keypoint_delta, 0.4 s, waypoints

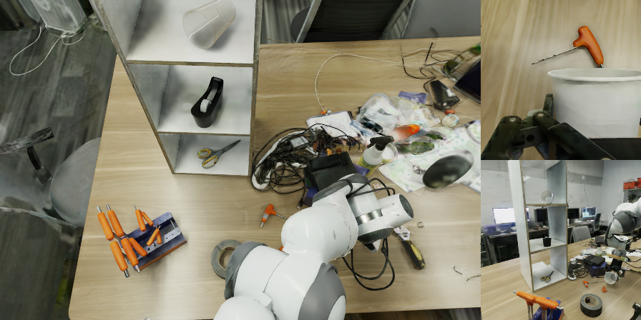R 251 1100 255, -55 83 -9, -14 1 99, 81. Camera 1155, 0 89 46, 100 0 0

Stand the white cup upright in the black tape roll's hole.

R505444505467473501467472492
